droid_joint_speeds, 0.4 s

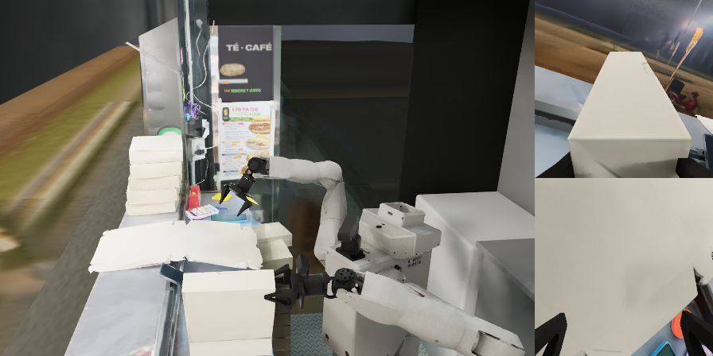R joints -53 -138 23 119 -61 -53 59, 319 -502 161, 58 -9 -81, 47 -77 42, 89. L joints -39 108 71 -115 136 13 -24, 592 222 259, 89 -45 0, -43 -84 34, 55. Torso joints -590. Base. Head -52 9. Camera 1194 1171 980, -50 -79 -34, -84 54 0

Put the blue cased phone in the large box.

[0.19, -0.53, 0.36, -0.06, -0.78, 0.00, -0.57, 0.00, 0.00, 0.00, 0.00, 0.00, 0.00, 0.00, 0.00, 0.42, 0.000, 0.000, 0.000, 0.000, 0.00, 0.00]
